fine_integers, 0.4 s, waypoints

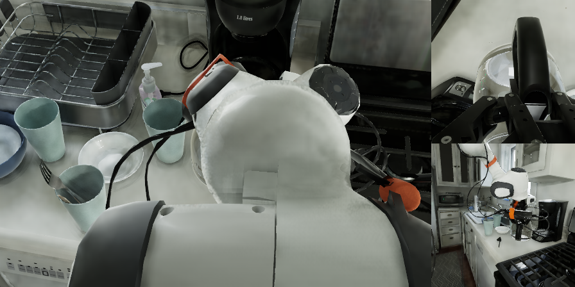R 536 -247 149, 46 9 -89, -18 98 0, 29. Camera 3 9 906, 60 -21 -77, -35 -94 -2
53584,-24723,14886,-2461,26491,626,2910

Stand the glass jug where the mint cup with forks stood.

51403,-23152,12674,-3866,26260,1005,0
